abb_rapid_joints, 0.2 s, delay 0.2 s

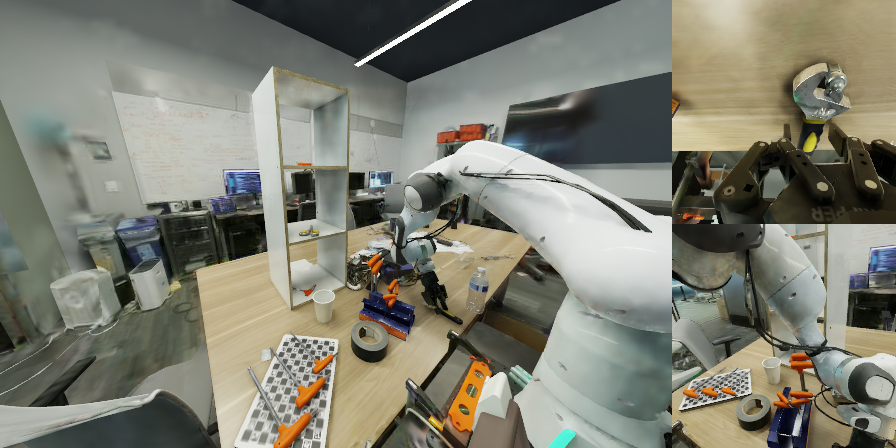R joints -7 60 -29 -100 14 120 142, 353 -318 16, -59 8 -81, -8 -100 -5, 51. Camera 49 459 597, 78 -56 -27, -58 -81 0
MoveAbsJ [-6.7,60.5,-29.0,-99.7,13.9,119.9,142.0], vmax, fine, tool0;
g_MoveTo 50.8;

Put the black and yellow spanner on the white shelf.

MoveAbsJ [-6.5,60.5,-29.2,-99.4,13.8,119.5,142.1], vmax, fine, tool0;
g_MoveTo 50.1;
